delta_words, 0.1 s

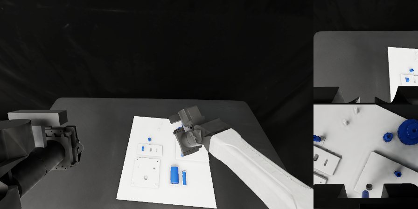R 143 554 195, -12 95 28, 93 1 36, 14. L -222 397 144, -2 64 76, 100 0 3, 27. Camera 632, 3 77 63, 100 -4 0

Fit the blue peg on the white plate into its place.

R left 38 up 29 near 13 tipaway 2 ccw 6 close 14 L right 0 close 1
